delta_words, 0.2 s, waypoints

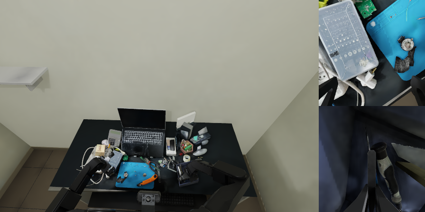R 208 1222 401, 1 100 -1, -43 1 90, 9. L -393 1127 453, 22 94 26, 77 0 -64, 99. Camera 1257, -1 72 69, 100 2 0

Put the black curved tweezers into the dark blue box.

R left 5 up 3 away 5 tipaway 1 close 9 L right 0 tipaway 0
